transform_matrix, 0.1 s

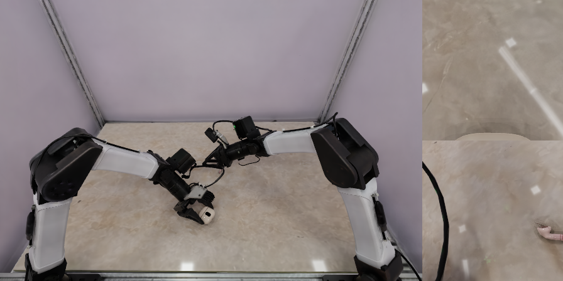R 378 13 98, 0 89 -46, 87 -23 -43, 37. L 207 19 33, -38 -68 -63, -87 50 -2, 54. Camera -153 -16 674, 75 2 -67, 1 -100 -2
right matrix: 0.489 0.872 -0.001 0.378 0.404 -0.226 0.886 0.013 0.773 -0.434 -0.463 0.098; gripper: 0.037
left matrix: -0.328 -0.867 -0.376 0.207 -0.536 0.498 -0.681 0.019 0.778 -0.022 -0.628 0.033; gripper: 0.054

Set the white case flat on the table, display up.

right matrix: 0.510 0.860 -0.023 0.379 0.422 -0.226 0.878 0.013 0.750 -0.457 -0.479 0.086
left matrix: -0.302 -0.862 -0.407 0.203 -0.522 0.507 -0.686 0.019 0.798 0.005 -0.603 0.023; gripper: 0.013
